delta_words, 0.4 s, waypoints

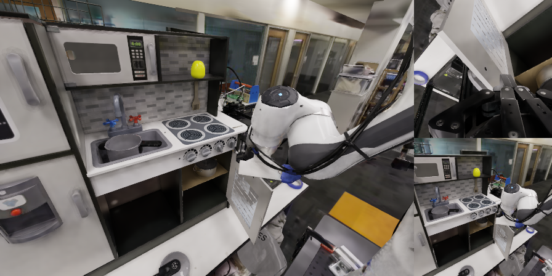R 182 394 493, 8 91 42, -98 0 18, 1. Camera 859, 2 48 88, 100 -5 0

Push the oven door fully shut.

R right 59 away 8 tipnear 8 cw 1 tipleft 2 close 1
